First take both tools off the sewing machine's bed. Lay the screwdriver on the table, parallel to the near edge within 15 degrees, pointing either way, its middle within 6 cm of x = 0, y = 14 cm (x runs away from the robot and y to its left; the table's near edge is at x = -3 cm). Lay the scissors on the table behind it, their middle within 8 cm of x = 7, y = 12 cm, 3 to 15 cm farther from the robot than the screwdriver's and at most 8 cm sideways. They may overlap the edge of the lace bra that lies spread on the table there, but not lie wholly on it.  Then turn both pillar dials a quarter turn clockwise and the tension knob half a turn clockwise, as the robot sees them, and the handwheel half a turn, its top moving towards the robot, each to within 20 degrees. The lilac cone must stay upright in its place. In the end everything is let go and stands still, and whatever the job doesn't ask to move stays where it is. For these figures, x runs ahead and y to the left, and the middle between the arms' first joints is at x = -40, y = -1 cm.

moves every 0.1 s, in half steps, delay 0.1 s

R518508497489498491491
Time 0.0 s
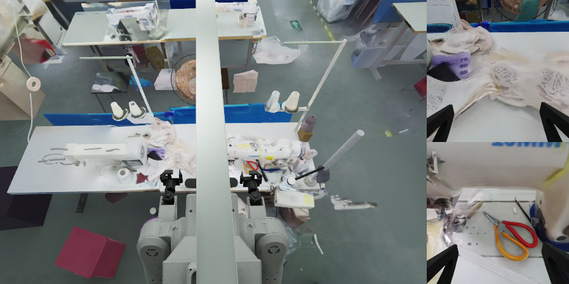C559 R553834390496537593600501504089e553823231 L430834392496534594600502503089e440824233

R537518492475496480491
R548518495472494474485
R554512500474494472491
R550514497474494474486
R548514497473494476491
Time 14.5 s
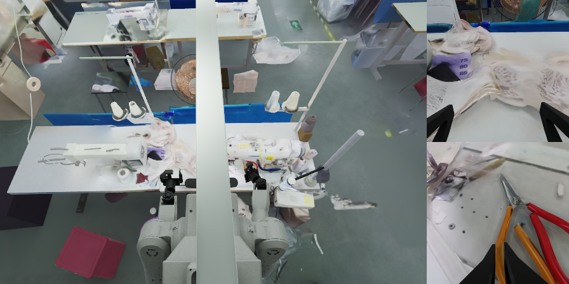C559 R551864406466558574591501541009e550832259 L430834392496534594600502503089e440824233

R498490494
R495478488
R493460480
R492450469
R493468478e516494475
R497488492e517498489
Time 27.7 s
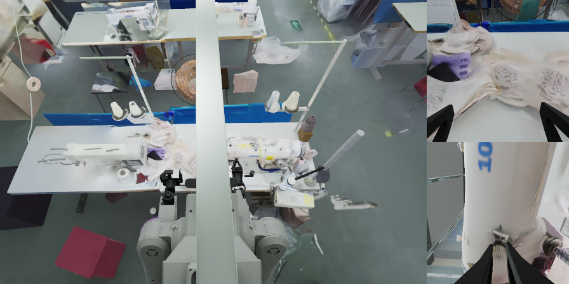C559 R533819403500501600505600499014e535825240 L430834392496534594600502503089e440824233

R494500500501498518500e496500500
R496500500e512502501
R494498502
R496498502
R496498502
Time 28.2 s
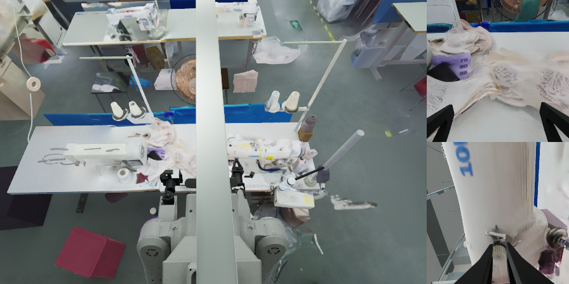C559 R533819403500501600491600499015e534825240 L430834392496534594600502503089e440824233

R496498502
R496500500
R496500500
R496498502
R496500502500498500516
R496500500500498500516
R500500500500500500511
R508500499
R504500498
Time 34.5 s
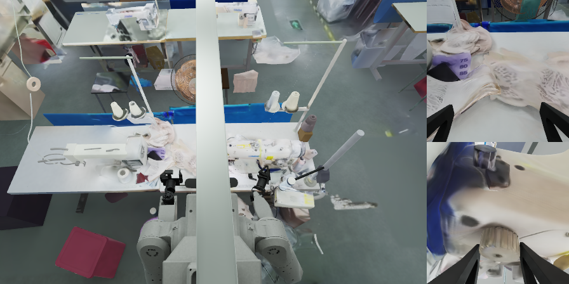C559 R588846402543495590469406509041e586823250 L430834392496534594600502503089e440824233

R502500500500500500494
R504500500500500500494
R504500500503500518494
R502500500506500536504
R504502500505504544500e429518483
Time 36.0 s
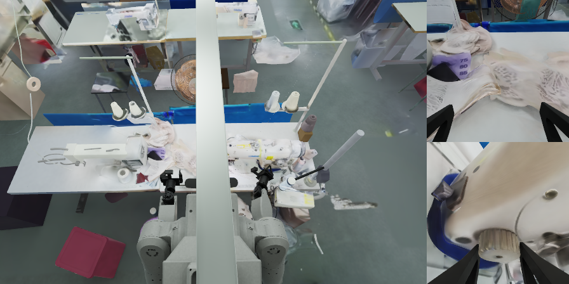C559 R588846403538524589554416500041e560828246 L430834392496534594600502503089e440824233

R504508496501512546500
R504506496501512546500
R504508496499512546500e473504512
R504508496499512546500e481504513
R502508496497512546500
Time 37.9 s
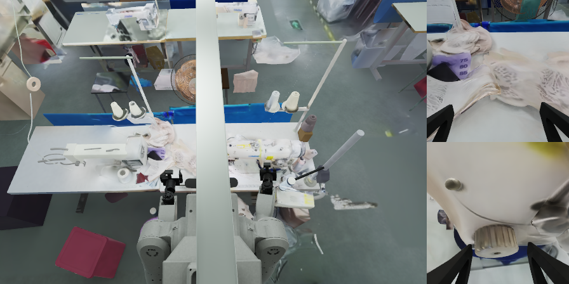C559 R589848402523549584596474489059e547830251 L430834392496534594600502503089e440824233

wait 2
R489484483
R480468465
R488462467497500478500
R502480472493502457500e551490461
R513486487490500445500e572492475
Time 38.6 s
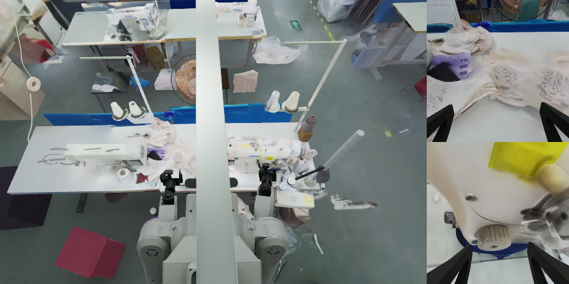C559 R586841398529546584593465487059e548829248 L430834392496534594600502503089e440824233

R531478492490500437500
R537474492492502433500
R520480495490500437500
R522486493488502437508e548494499
R530480494490502435508e540494503
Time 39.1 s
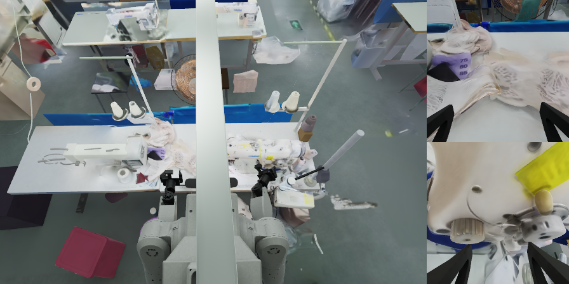C559 R591836396552530580560420491061e564827244 L430834392496534594600502503089e440824233

R528478496490502437505
R520482497490502437500
R528478498490502435500e538494504
R530478498490502435500e524494502
R516492497494502466500
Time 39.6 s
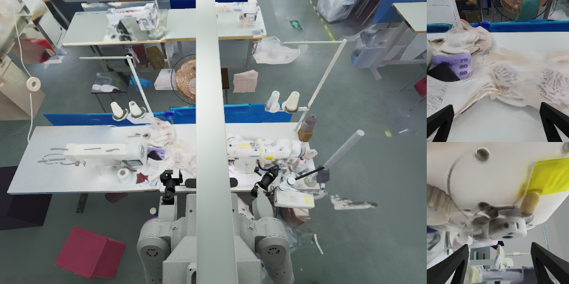C559 R600828394565498576498400499066e575825245 L430834392496534594600502503089e440824233

R500506500496500494500
hold
hold
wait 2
R513492513502496498500
R526486526
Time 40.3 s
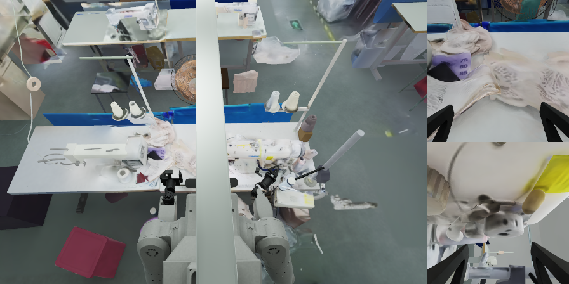C559 R599830394564498577496400500066e575825245 L430834392496534594600502503089e440824233

R532486530e470514522
R528490532e448520525
R515500521
R497508518
R503502510e451512509
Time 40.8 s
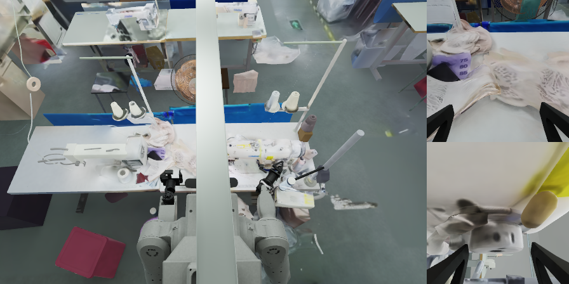C559 R606828400563496577495400500066e571828250 L430834392496534594600502503089e440824233

R503500508e441512508
R500502500502502502494
R486508501500498504494
R498504500500498502488
R502502500500500500488
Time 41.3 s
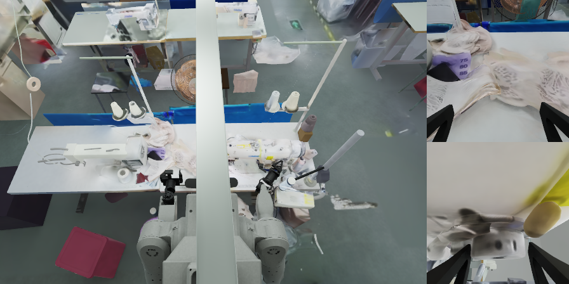C559 R606828402563496578495400499058e564829251 L430834392496534594600502503089e440824233

R502500500500500500488
R500500500500500500488
R500500500500500500494
R500500500500500500494
R500500500501500514494
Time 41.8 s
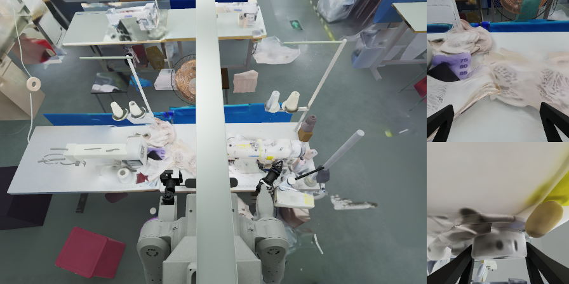C559 R606828402563497578495400500053e563829251 L430834392496534594600502503089e440824233

R500502500504498530504
R502500500506498538500e452506503
R502498500506500536500e447506507
R502498500506502536500
R500498500506500536500
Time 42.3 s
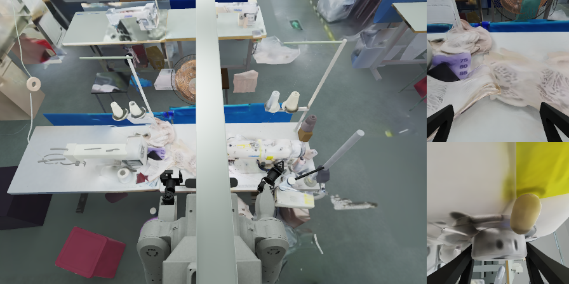C559 R606828402560511579521402498053e557830251 L430834392496534594600502503089e440824233

R502498500508500537500
R502498500508502537500
R502496500506504536500
R502496500506504536500e491502511
R502496500508504537500e495502512
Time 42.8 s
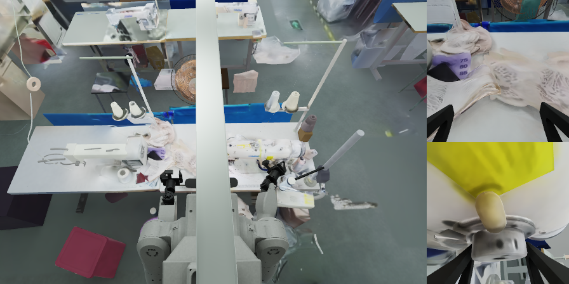C559 R606829402552528580554416494053e551831254 L430834392496534594600502503089e440824233

R502496500506504534500
R502496500505504520500
R502494500504504506500
R504494500502504500514
R504494500502502500514
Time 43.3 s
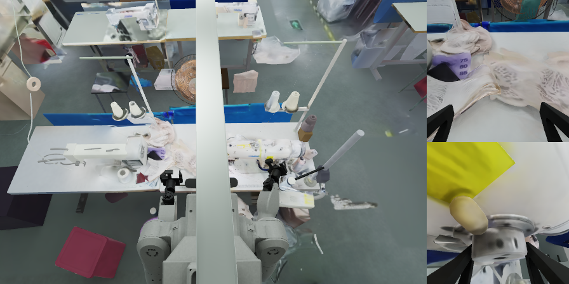C559 R606829402548535581566426492055e550831255 L430834392496534594600502503089e440824233

R502498502500502500510
R498500502
hold
hold
R500500500499498482500
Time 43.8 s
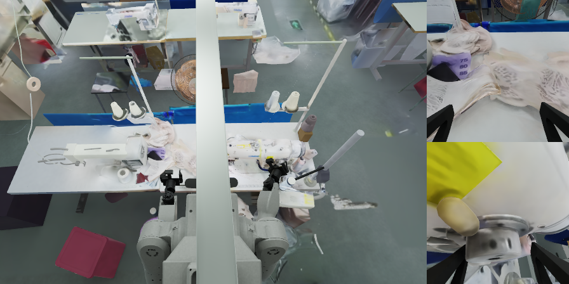C559 R607828402549534580566426491066e550831255 L430834392496534594600502503089e440824233

R500500500496498466500
R498500500495498458500e546494477
R504502496493500455500e549494479
R508504495491500455500
R506506496493500457500
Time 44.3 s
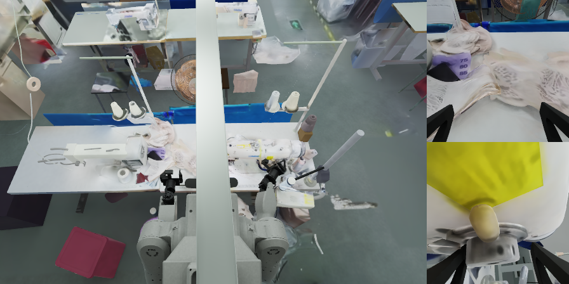C559 R606827402558519579540409493066e556830253 L430834392496534594600502503089e440824233

R502504498493500457500
R504504498493502455500
R504502498493502455500e506500498
R504504498493502457500e494500500
R500504498497502478500
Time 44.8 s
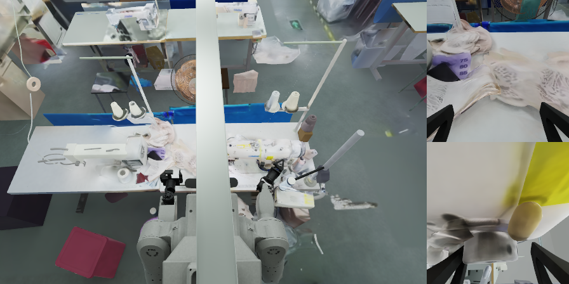C559 R607826402563499578501400498066e563830252 L430834392496534594600502503089e440824233

R498506500
R498504500500500500494
R498502500500500500494
R498502500500500500488
R498502498500500500488
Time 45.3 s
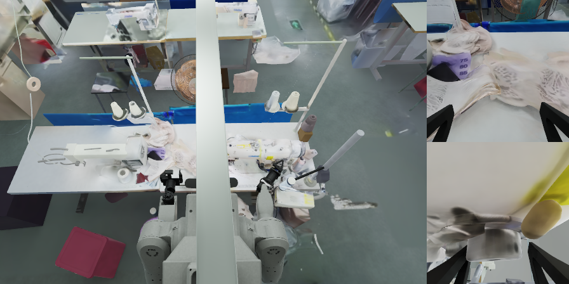C559 R607827402563496578494400499056e562830252 L430834392496534594600502503089e440824233

R498500498500500500488
R500496500500500500488
R500496500500500500494
R500496500500500500494
R500498500503498514494
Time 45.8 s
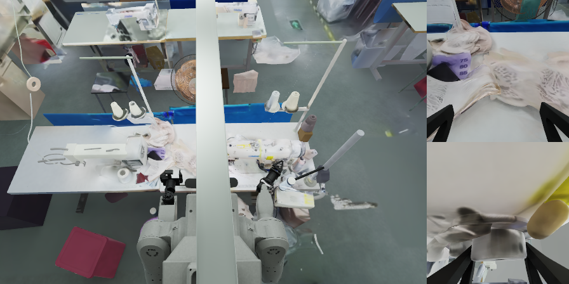C559 R607828402563497578495400500051e561830252 L430834392496534594600502503089e440824233

R500498500504498528504
R496496502506496536500
R496496500506498536500
R498496500506500534500e464504506
R500496498506500534500
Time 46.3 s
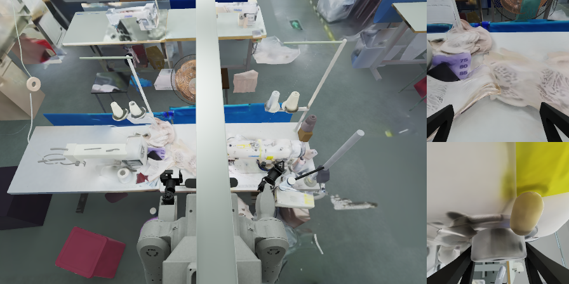C559 R607829402560511579521402498050e557830252 L430834392496534594600502503089e440824233

R496498498508500537500
R496496500508500537500
R498496500506502536500e491502507
R498496500506502536500e497502508
R500494500506502534500
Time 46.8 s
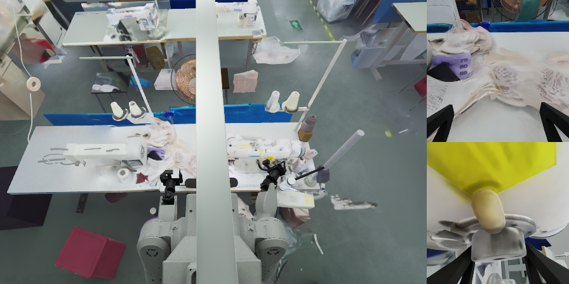C559 R606829402554527580552415494051e551831254 L430834392496534594600502503089e440824233

R500492500508502535500
R498494500505502520500
R500494500504502506500e504500500
R502492498e512500497
R502494500
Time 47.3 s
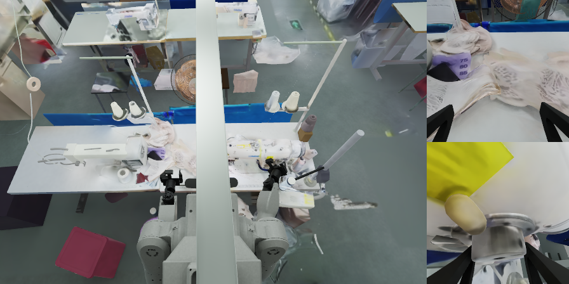C559 R606830402549535580567427491051e549831256 L430834392496534594600502503089e440824233

R500492502
R500492502
R500494500
R500494500
R500494500500500498518
R500492502500500498518
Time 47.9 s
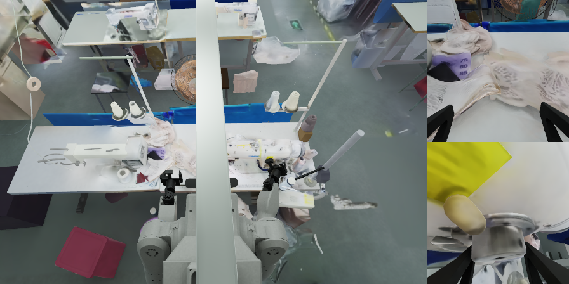C559 R606829402549534580567426490056e550831256 L430834392496534594600502503089e440824233

R500498500500500500512
R502512498
R500514500
R500506500
R483494481
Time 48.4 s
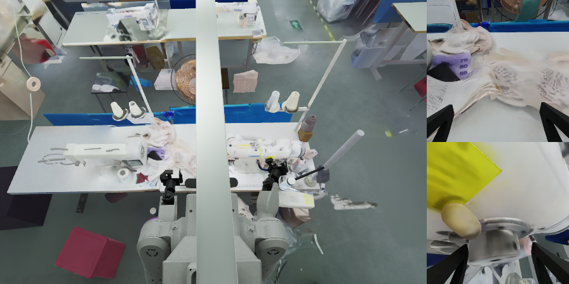C559 R606828402549534580567426490067e550831254 L430834392496534594600502503089e440824233

R464486464
R450458461494496500500
R446442468486492499500e532492470
R453410481484488495500e560498496
R461388487485486491500
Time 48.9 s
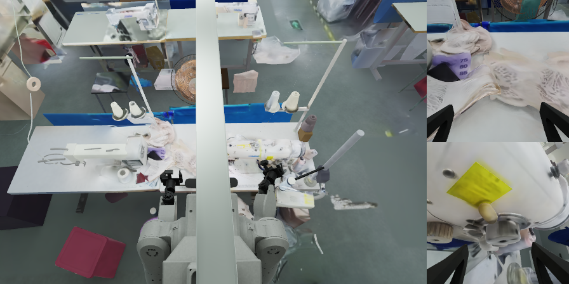C559 R595821395545541579568426499067e552830250 L430834392496534594600502503089e440824233

R476388500485486491500
R481396511483482491500
R501414518477478490500e613494586
R511422523471472490500e610488595
R522430528469470490500e608482603
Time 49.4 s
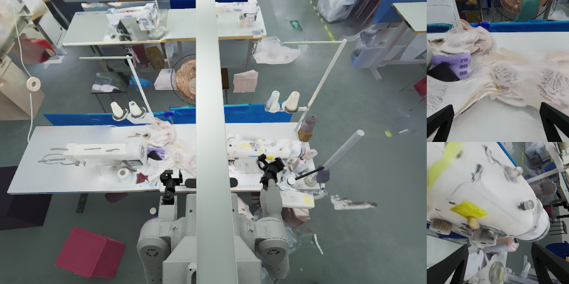C559 R590802395535554576562426525067e578828262 L430834392496534594600502503089e440824233

R532438532469470488500e605474605
R542440535471472488500e597470605
R544448537475474488500
R536458532475474490500
R536464530472476492500
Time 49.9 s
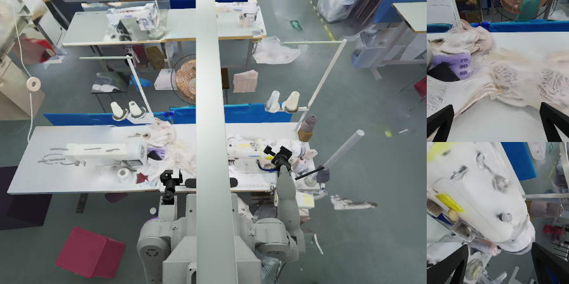C559 R597792401520573566546434560067e599821283 L430834392496534594600502503089e440824233

R540468531472476492500
R542468533475476490500
R546478533472478494523e607408547
R550484535470480498523e626380536
R564496536462480500512e634358535
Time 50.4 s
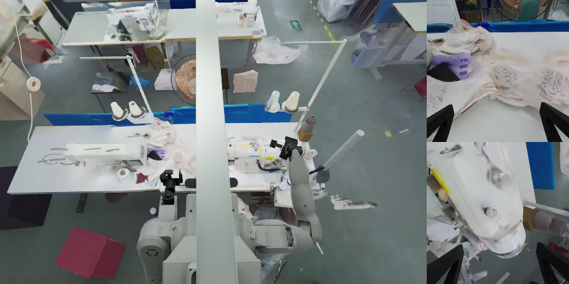C559 R604787408511585551529448580088e618806297 L430834392496534594600502503089e440824233

R581502543456480501500e632342543
R597508548450478501500e619336552
R611510551446478502500e604332561
R621514552444478502500e588334570
R629512553444480502500e573334577
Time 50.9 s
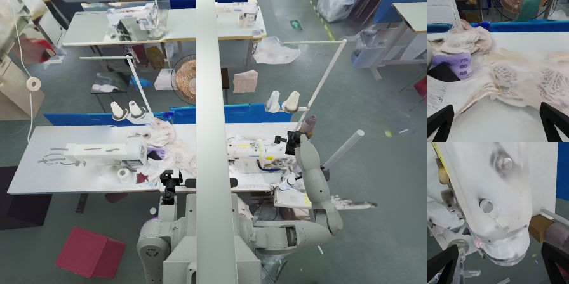C559 R613793415504596528517472595089e634787304 L430834392496534594600502503089e440824233

R633514553442480504500e561328586
R639518555438478504500e550316597
R651522558431476506500e539300615
R670524561425474507500e525278636
R669518553431478506500e522294622
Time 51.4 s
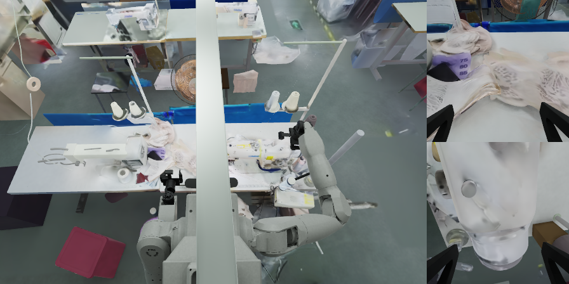C559 R617798421502599510506490599089e639773314 L430834392496534594600502503089e440824233

R668510543438482504500e521308606
R666500535446488504500e520322592
R667492527452492503500e519334577
R661486521458496501500e518348565
R653480516464498502500e518364555
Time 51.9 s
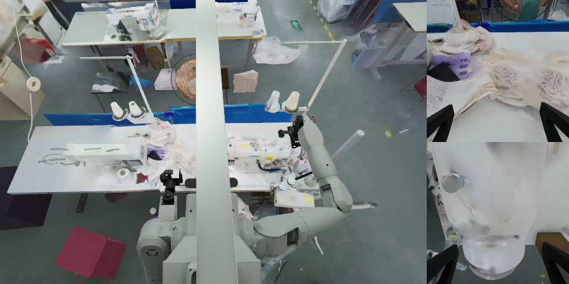C559 R619802425501600498499502600089e640765321 L430834392496534594600502503089e440824233

R644476511470500500500e515378545
R632474509476502500500e514394535
R616472506480504501500e512410527
R600470503486504501500e511426519
R580470503490504501500e509442513
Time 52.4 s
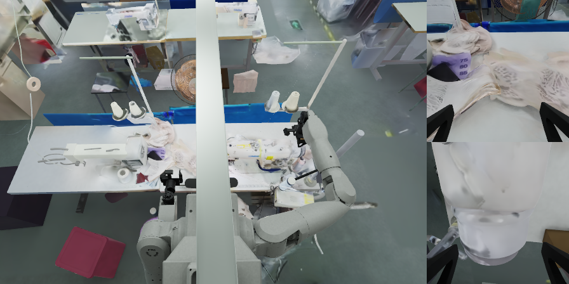C559 R629803426501599487496513599089e641756326 L430834392496534594600502503089e440824233

R560472502496504500500e507458509
R538474504e504474504
R516482505
R500492504
hold
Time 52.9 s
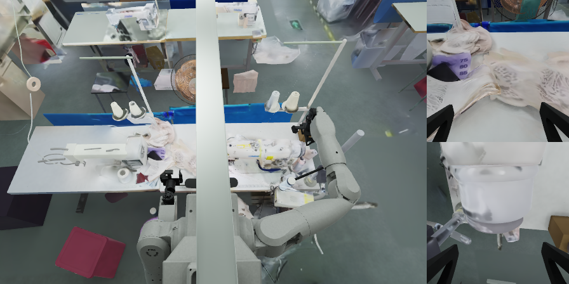C559 R639798427501599484499516599089e642749327 L430834392496534594600502503089e440824233

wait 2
R499530492498500502500
R501560484
R501550486
R501546484
R503538490e504494494
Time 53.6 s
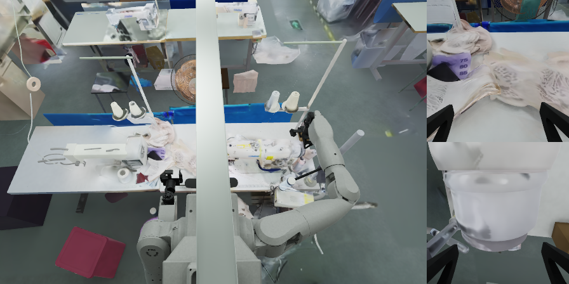C559 R638807425500598483498517598089e642751326 L430834392496534594600502503089e440824233

R502534494e504490496
R504524494
R500522498
R498530498
R498528498
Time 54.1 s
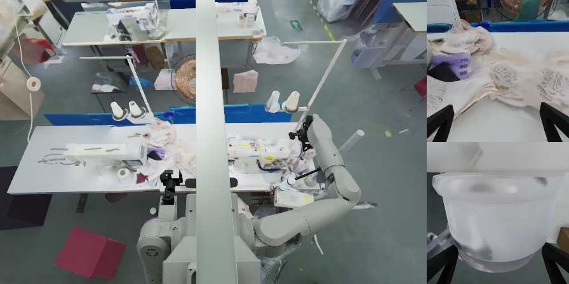C559 R638812424500598483498517598090e643750325 L430834392496534594600502503089e440824233

R500524498
R504520494514500499495
R504518494530500500495
R498520498542500503495
R502520496542498501506
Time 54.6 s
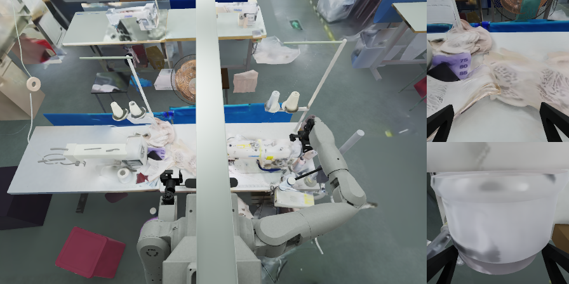C559 R638813422497600499500501600089e647748316 L430834392496534594600502503089e440824233

R504518494540498497500
R502516496542498497500
R502512498542498499500
R502506498542498499500
R502506498542500499500
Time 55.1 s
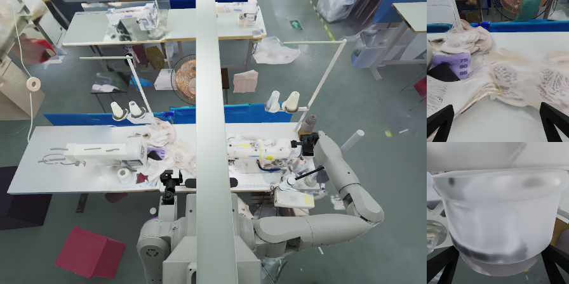C559 R638814420498596529500471596088e654742299 L430834392496534594600502503089e440824233

R502504498542500497500
R502504498540500497500
R502502496540500499500
R502502496542500499500
R502502496540500499500
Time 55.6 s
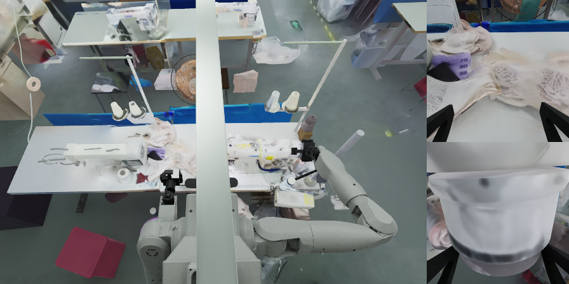C559 R638814418498580560501440580088e657735285 L430834392496534594600502503089e440824233

R500502496540498499500
R500504494538498498500
R502500496522500497500
hold
hold
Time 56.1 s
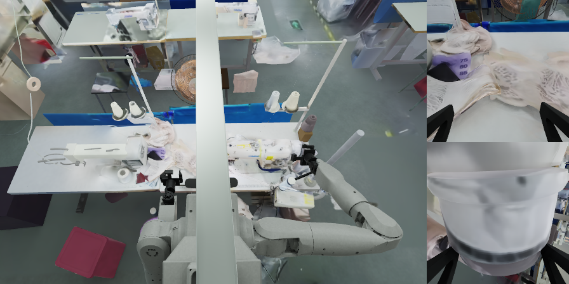C559 R638815417498560580501420560088e657732279 L430834392496534594600502503089e440824233

R500500500500500500506
R500498502
R500494494500500500514
R501488486
R499484488484498499500
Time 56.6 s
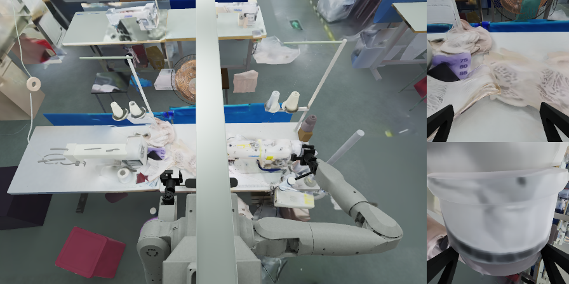C559 R638815417499561580500420561088e657732279 L430834392496534594600502503089e440824233

R500480494468498500500
R502484504462500502500
R499484516466500502500
R496486524466500500500
R488490525466498502500
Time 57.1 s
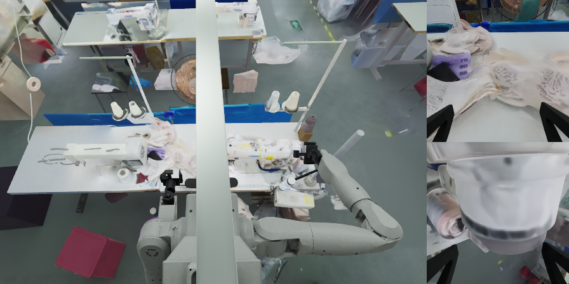C559 R641812415500584554500446584089e657733284 L430834392496534594600502503089e440824233

R488490525466498502500
R494490526466498500500
R492490528466498502500
R490494527466498502500
R490496529466498502500
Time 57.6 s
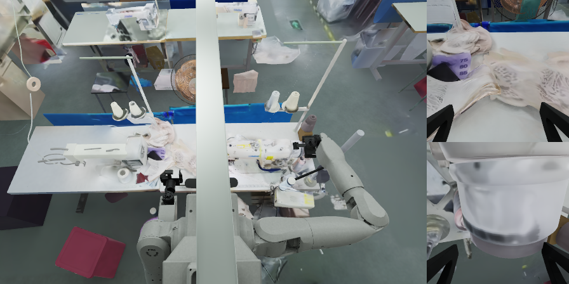C559 R640811417500597524499476597089e654741298 L430834392496534594600502503089e440824233

R488496529466498502500
R488496529466500502500
R488498531466498502500
R488504529466498502500e454534593
R488508527466498500500
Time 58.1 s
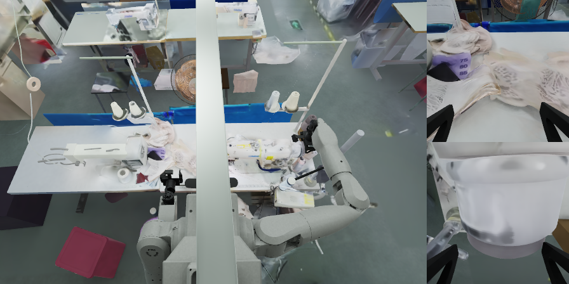C559 R641810421500599487499513599089e646749319 L430834392496534594600502503089e440824233

R487516519480498501500
R487522511
R488528501
R498532494e506490494
R498526498e506488496
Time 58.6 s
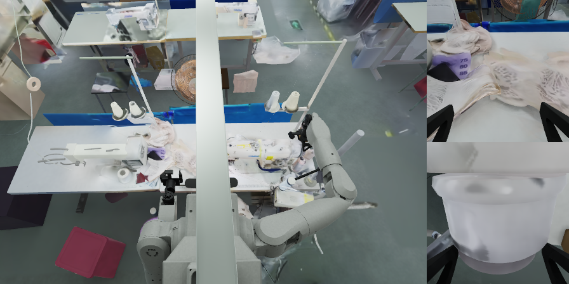C559 R638813424499598478498522598090e641752327 L430834392496534594600502503089e440824233

R500520500
R504518494516500499495
R505518492530500498495
R498520496540498501495
R504522494540498501492
